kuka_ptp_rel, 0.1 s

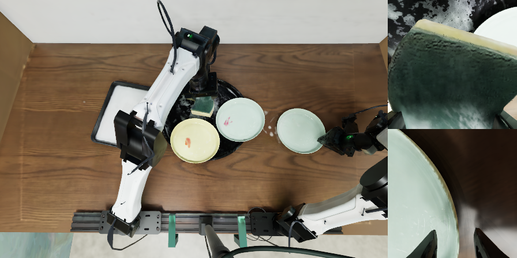R joints -45 113 67 -44 -19 -14, 284 -446 24, 23 22 -95, -45 -84 -30, 31. L joints -27 134 135 -89 12 -27, 394 9 164, -6 -20 -98, 1 -98 20, 54. Camera 64 37 789, 33 1 -94, 1 -100 -1

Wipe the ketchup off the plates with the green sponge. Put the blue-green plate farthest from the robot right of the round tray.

R: PTP_REL {A1 -0.11, A2 -1.51, A3 1.48, A4 -3.40, A5 0.02, A6 -0.12}
L: GRIP(13.1)
